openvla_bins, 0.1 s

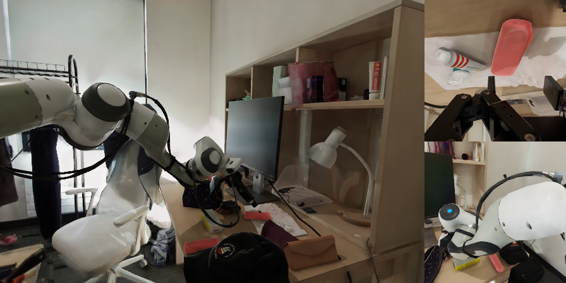R 174 255 903, 64 76 12, -1 -14 99, 60. Camera 432, 1 -99 -12

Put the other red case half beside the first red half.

128 128 128 128 128 128 172
